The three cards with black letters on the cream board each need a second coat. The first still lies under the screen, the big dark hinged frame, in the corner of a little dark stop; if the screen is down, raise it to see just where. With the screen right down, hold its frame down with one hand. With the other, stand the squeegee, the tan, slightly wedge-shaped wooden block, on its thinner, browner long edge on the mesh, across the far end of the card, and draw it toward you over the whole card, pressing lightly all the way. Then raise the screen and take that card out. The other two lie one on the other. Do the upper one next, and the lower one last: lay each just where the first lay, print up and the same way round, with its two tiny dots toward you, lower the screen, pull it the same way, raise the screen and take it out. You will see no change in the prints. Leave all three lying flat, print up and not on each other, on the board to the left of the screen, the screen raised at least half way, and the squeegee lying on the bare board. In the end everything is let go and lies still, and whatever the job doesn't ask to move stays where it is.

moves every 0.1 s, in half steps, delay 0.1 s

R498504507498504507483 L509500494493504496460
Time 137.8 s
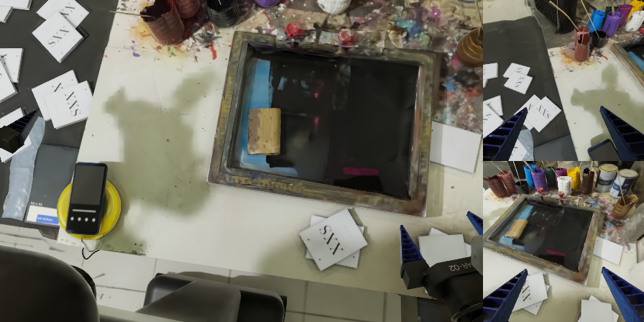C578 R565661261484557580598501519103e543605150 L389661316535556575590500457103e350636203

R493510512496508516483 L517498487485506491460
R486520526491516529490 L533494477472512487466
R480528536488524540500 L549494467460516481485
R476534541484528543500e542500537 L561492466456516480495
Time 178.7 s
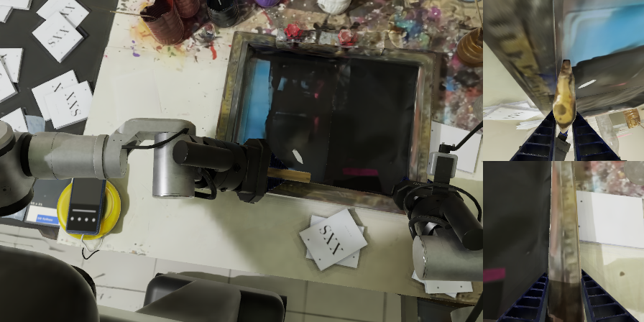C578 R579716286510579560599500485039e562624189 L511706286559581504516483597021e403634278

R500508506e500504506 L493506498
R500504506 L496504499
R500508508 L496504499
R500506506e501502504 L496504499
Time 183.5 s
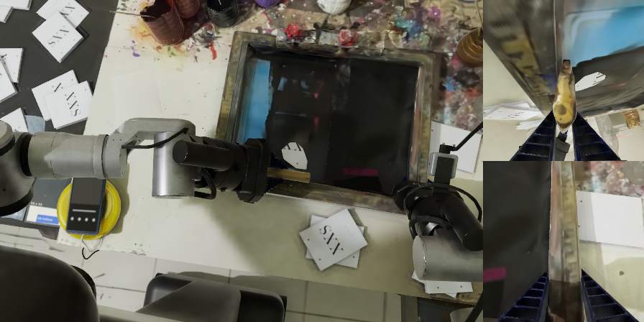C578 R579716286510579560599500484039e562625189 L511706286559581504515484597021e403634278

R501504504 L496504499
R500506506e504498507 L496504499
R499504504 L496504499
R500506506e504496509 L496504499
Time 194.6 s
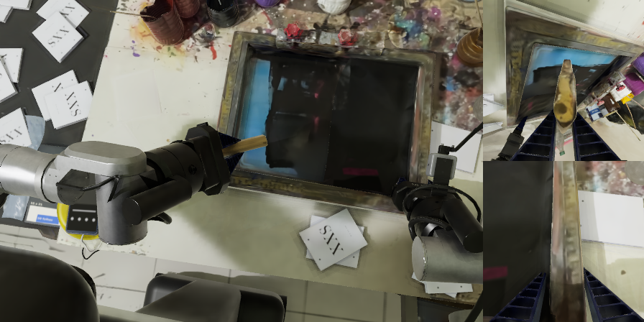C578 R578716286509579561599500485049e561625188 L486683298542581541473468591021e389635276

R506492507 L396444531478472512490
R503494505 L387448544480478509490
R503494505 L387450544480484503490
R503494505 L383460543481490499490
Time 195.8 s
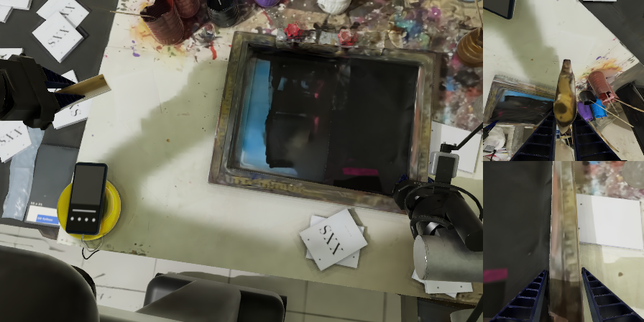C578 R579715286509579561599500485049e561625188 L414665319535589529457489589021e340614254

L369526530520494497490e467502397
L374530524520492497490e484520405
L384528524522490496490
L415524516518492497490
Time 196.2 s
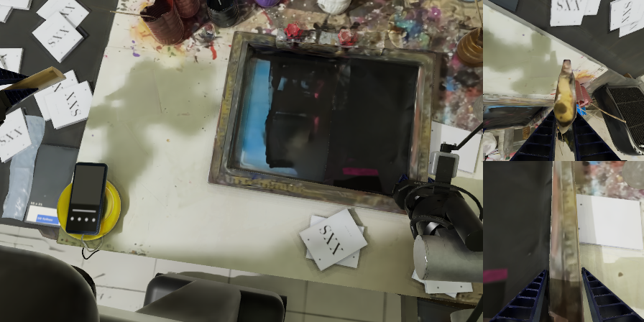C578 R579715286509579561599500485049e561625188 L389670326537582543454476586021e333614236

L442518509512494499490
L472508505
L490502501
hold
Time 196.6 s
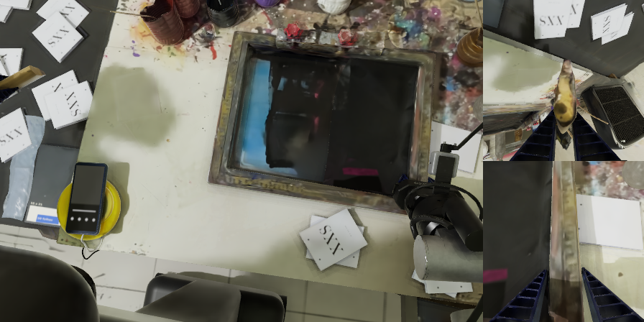C578 R579715286509578561599500485049e561625188 L379673327536579550451470582021e333617228

hold
R500494500502500500485
R500490502504500499485
R500474500502500500492
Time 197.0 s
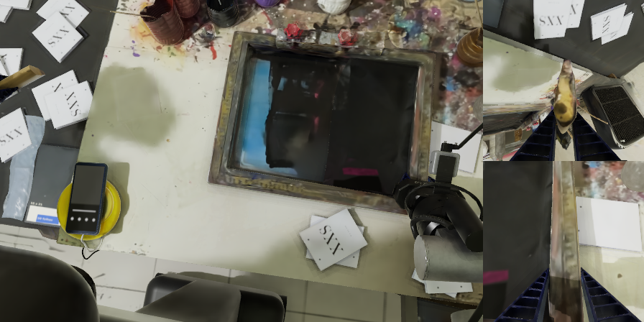C578 R579714287510578562599500485040e562625188 L379672327536579550451470582021e333617228

R499460502
R500444508494500501500
R502432514488500501500
R501428518484498502506
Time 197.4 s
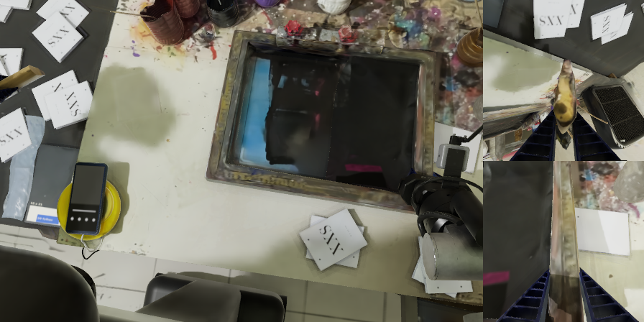C578 R579704288510579560599500484039e565620189 L379672327536579550451470582021e333616228

R502426522482498503500
R503426528480498503500
R504428530480498501500
R505430534480498501500
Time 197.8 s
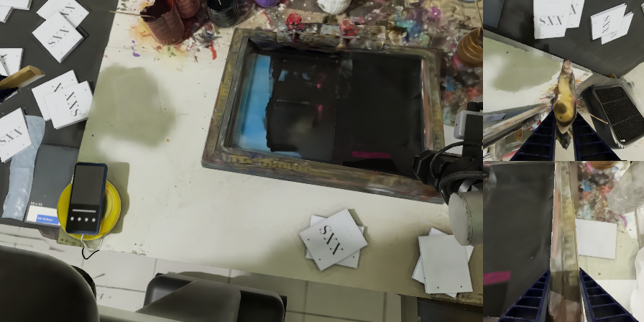C578 R580690292507587548599500484039e571610199 L379672327536579550451470582021e333616228

R504432538480500503500
R505434542480500503500
R505436544480500503500
R507438550482500503500
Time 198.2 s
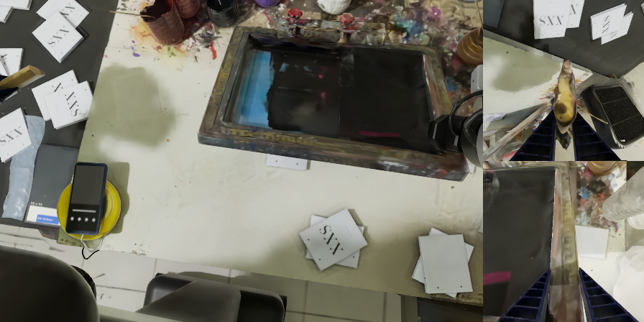C578 R581676299506594534599500484039e572605215 L379672327536579550451470582021e333616228

R505438552485500504500
R506442554488500503500
R508446554490500502500
R505462542492500502500
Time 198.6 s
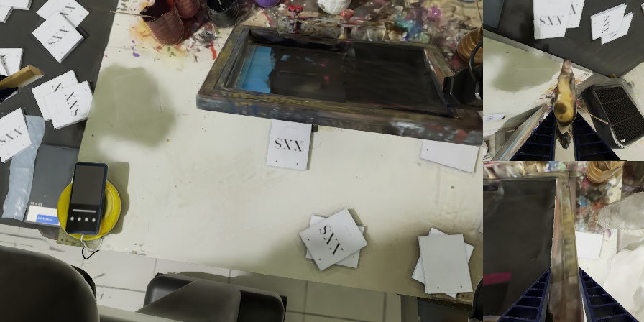C578 R583665309504597523599500485039e568602234 L379672327536579550451470582021e333616228

R502472532494500501500
R500486515
R500492506
hold
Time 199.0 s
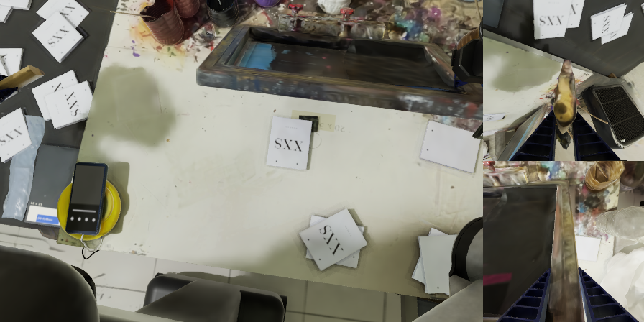C578 R584660315503598520599500485039e563598244 L379672327536579550451470582021e333616228

hold
hold
hold
R498496500500500500540
R499492502500500500540
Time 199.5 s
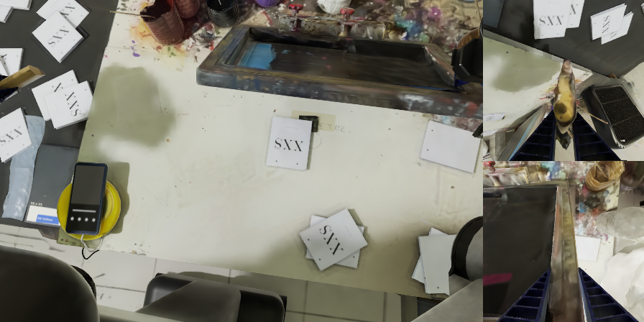C578 R584660315503598520599500485045e563598245 L379672327536579550451470582021e333616228

R498474507502500500540
R494454508504500499533
R479424497510500499520
R463408483516500498508
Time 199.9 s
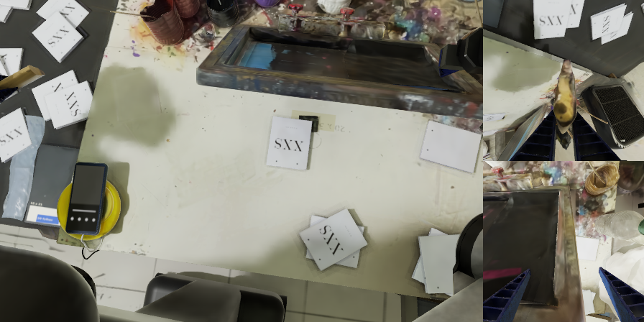C578 R582652316503597522599500485098e564594243 L379672327536579550451470582021e333616228

R449416455515498496500e547456411
R436432436513496495500e545444395
R432476420508496490500
R421506417506496490500
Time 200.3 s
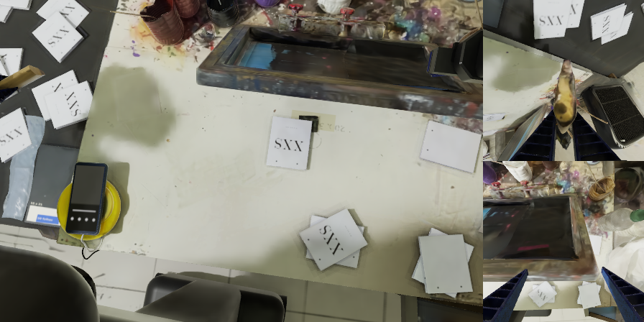C578 R571635306505594533599500484103e572586227 L379672327536579550451470582021e333616228

R422550421504498491500
R427576434504498493500
R435604447507498496500
R443614463512500497500
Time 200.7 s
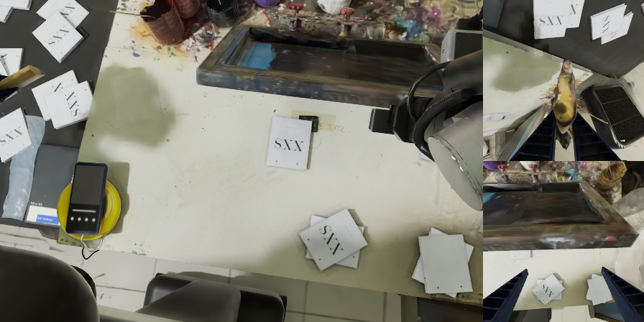C578 R556645293511592539599496484103e574579211 L379672327536579550451470582021e333616228

R444624469517498502500
R442626476522496507500
R435626473524496506500
R428622477526498506500
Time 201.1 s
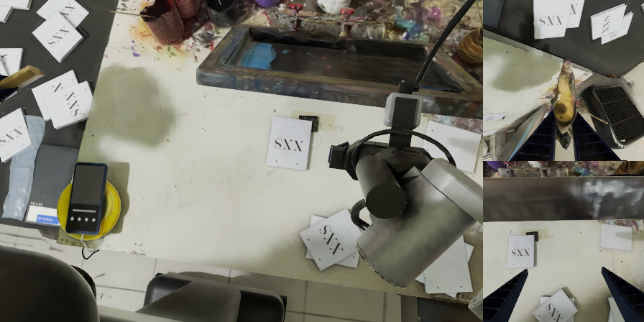C578 R546668290511583555599497484103e574589204 L379672327536579550451470582021e333616228

R415614489522500505500
R411610498517502504500
R411598525511500501500
R417596540504500499500
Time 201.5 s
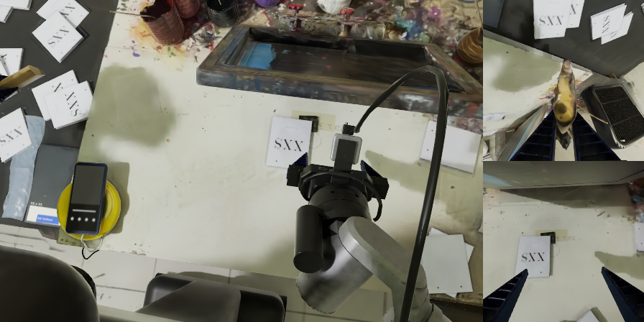C578 R530689292510572568599501484103e565621199 L379672327536579550451470582021e333616228

R424580559
R433578559500500498500
R454554547
R468538527
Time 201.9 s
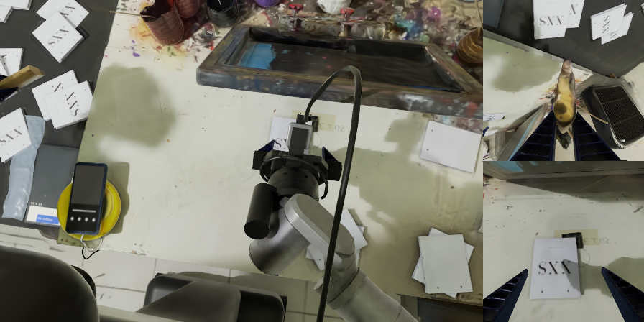C578 R516705303511571570599500484103e551641207 L379672327536579550451470582021e333616228

R485518512
R492508502
R498504499
R498502499
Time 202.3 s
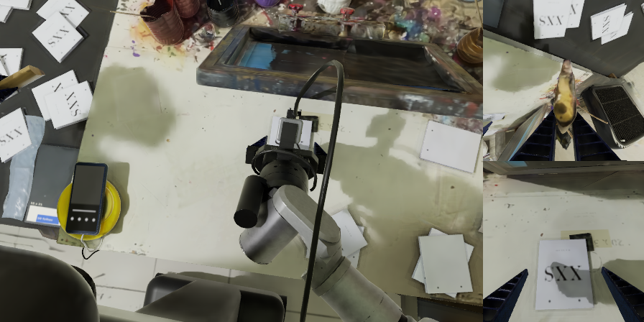C578 R513708306512571570599499484103e547644211 L379672327536579550451470582021e333616228

R496502499
R496502499
hold
hold
hold
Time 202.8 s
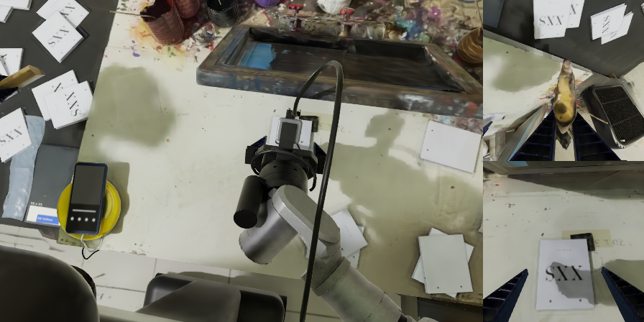C578 R513708306511571570599500484103e547644210 L379672327536579550451470582021e333616228

R500508498
R500516498
R501528496
R501534496500500500500
R501534496
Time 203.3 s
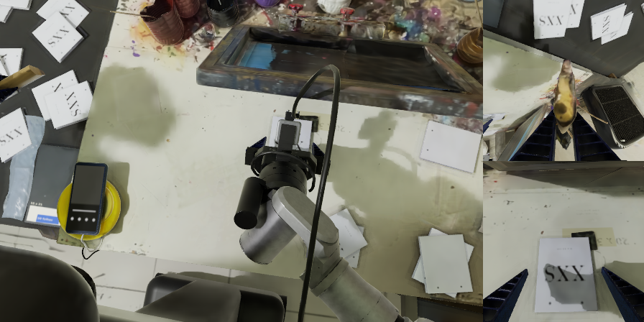C578 R512712306511570570599500485103e546645210 L379672327536579550451470582021e333616228

R501530496
R501518496
R501512496
R500506498
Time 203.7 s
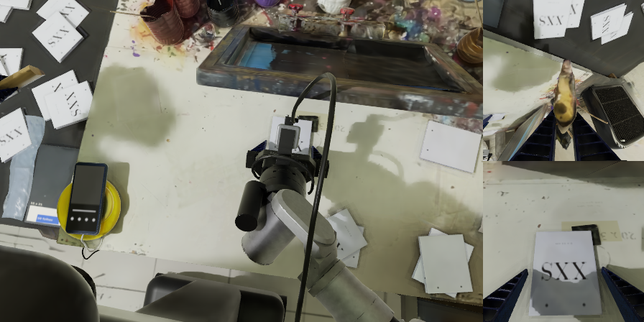C578 R513716306511570570599499485103e544646210 L379672327536579550451470582021e333616228

hold
hold
hold
R501500498500500500473
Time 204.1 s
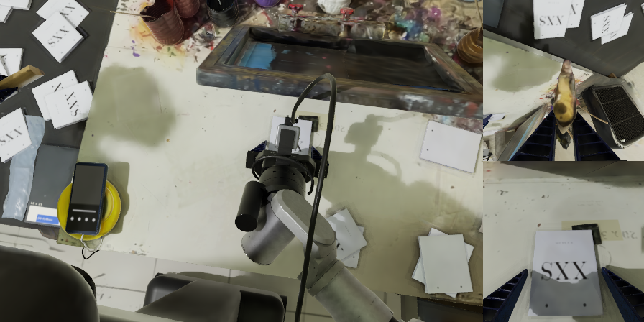C578 R513717306511571570599499485103e544646209 L379672327536579550451470582021e333616228

R502500500500500500473
R500496500500500500485
R500492500500500500490
R490474502500496500490
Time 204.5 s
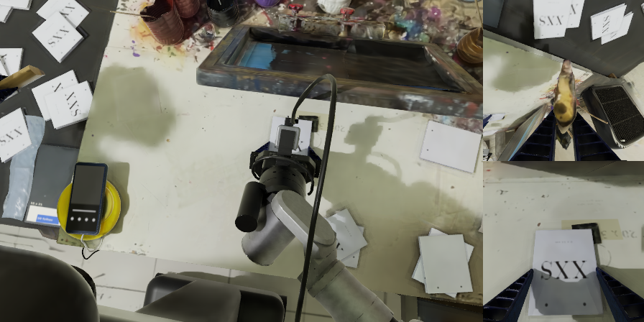C578 R512717305511571570599500485087e544646210 L379672327536579550451470582021e333616228

R479458505500492500490
R439448514502482501490
R409448515504474501490
R383462518505468503490
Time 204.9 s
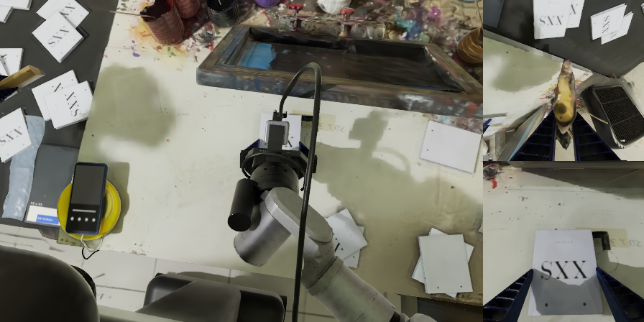C578 R504709306505571571600500494087e545645212 L379672327536579550451470582021e333616228

R371476521505464503490
R368488524505464503490
R371494527503464503490
R372496531500464502490
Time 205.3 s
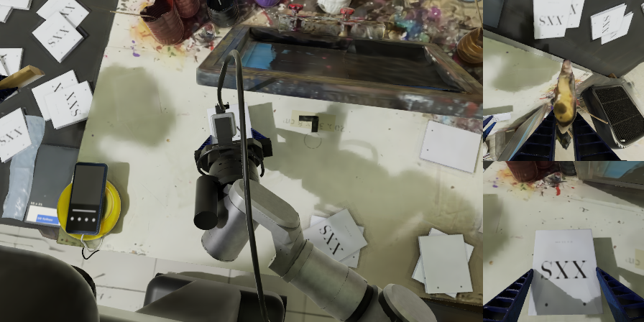C578 R477705310485568571598502519087e538647222 L379672327536579550451470582021e333616228

R373494537498466500490e439506567
R373496537498468499490e427500570
R375498536498472499490
R377510528499472494490
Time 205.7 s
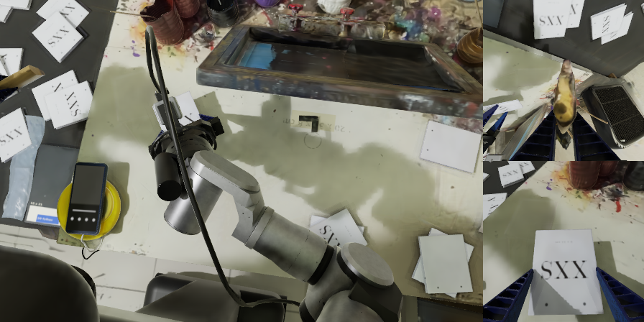C578 R450705317467570564590504543087e525648235 L379672327536579550451470582021e333616228

R381518518498474492490
R409534509500480492490
R436544506502486493490
R471550501500494494490e466488519
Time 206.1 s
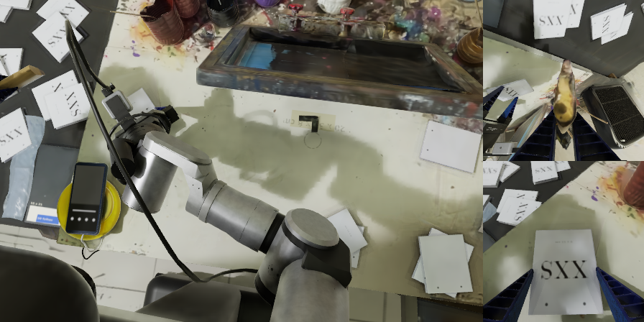C578 R427709319460571557582501557087e510645246 L379672327536579550451470582021e333616228

R492540502e484488517
R503526503
R500514502
R499504502
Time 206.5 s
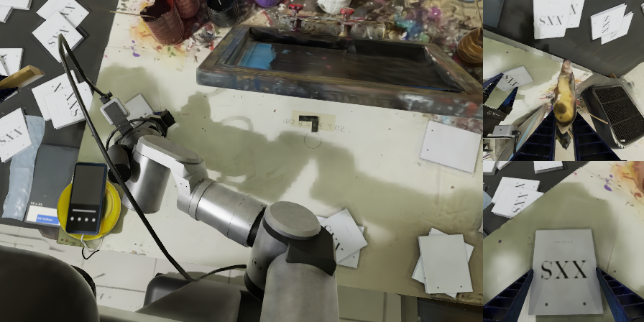C578 R425717319460572557581499558087e505644248 L379672327536579550451470582021e333616228

hold
hold
hold
R502498501500500500517
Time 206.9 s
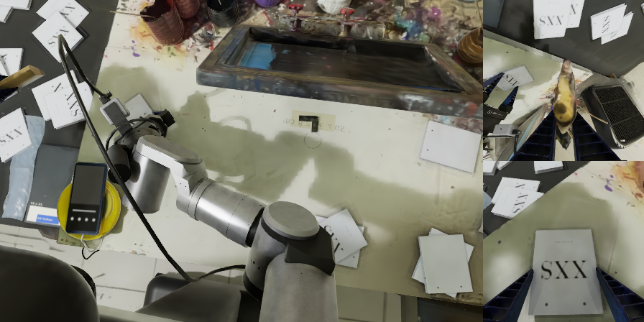C578 R425717320460572557581499558087e505644248 L379672327536579550451470582021e333616228

R502498501500500500517
R506478500498502500512
R510460499e526482520
R544444501492514502500e549480520
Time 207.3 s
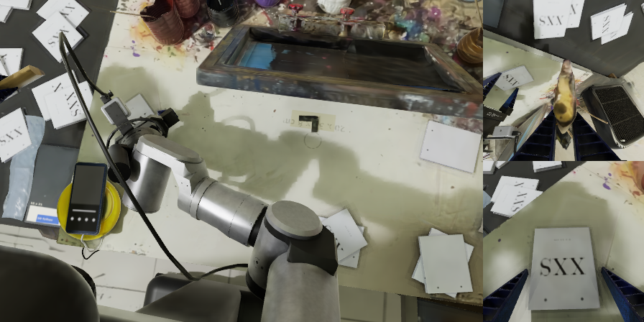C578 R426715319461573556582500557102e507643248 L379672327536579550451470582021e333616228

R575442493485522500500
R598454481484534502500
R613468467482540503500
R620488446482544501500
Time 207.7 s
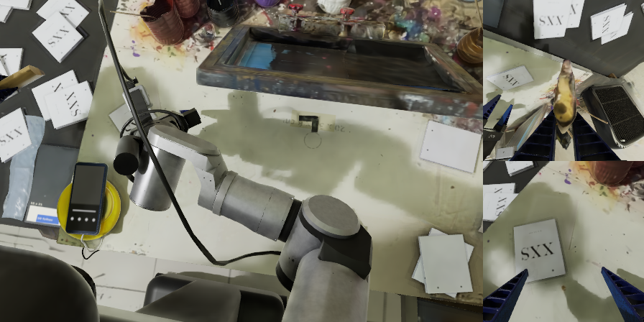C578 R444706316472579555592505540102e519641249 L379672327536579550451470582021e333616228

R615490439486546502500
R612498428488544501500
R613500427492546500500
R611504424494546501500
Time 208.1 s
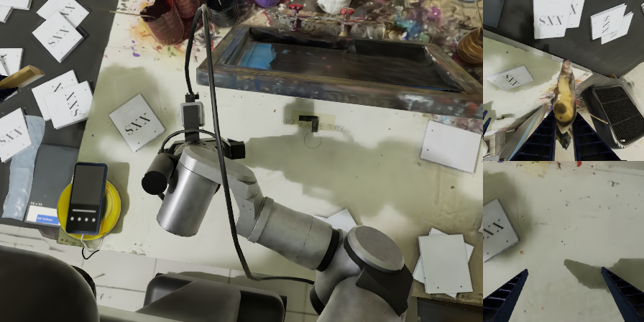C578 R469705303491585553600507505102e532644238 L379672327536579550451470582021e333616228

R608504423495546503500
R610504422494548501500
R610502420496550501500
R609502416496552501500e529500404
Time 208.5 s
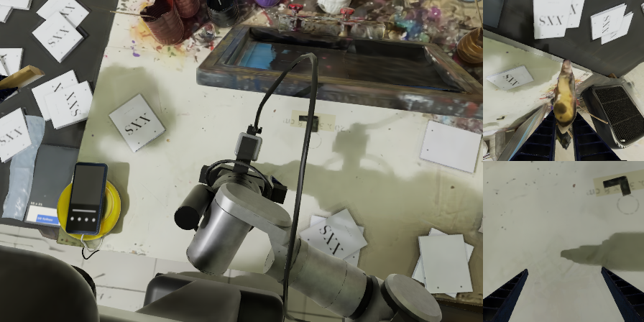C578 R493707287509587549595507470102e542645221 L379672327536579550451470582021e333616228

R608502414496552499500e523494403
R608500412497556497500
R605500411497556495500
R597500411495556495500
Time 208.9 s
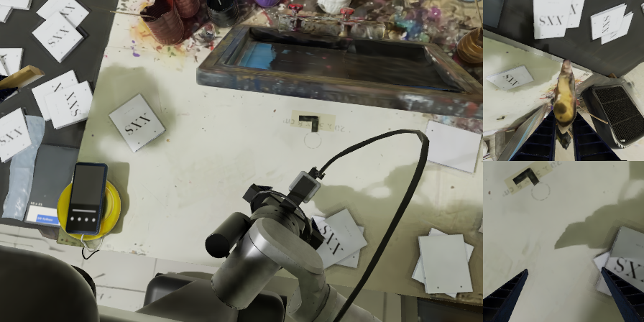C578 R515707269528587540576505435102e547644203 L379672327536579550451470582021e333616228

R594498416496554493500
R569496439496540493500
R545496457497526495500
R520496482500514498500e490502478
